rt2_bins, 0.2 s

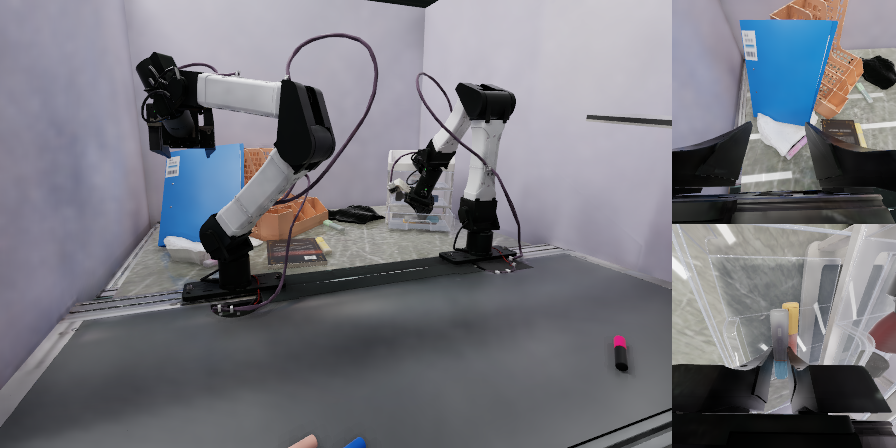R 327 -336 42, 45 13 -88, 80 -49 34, 22. L 229 390 280, 95 -7 -30, -7 -100 0, 86. Camera -677 316 307, 92 -31 -24, -32 -95 0

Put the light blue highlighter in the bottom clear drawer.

0 128 128 128 128 128 128 255 128 128 128 128 128 128 0
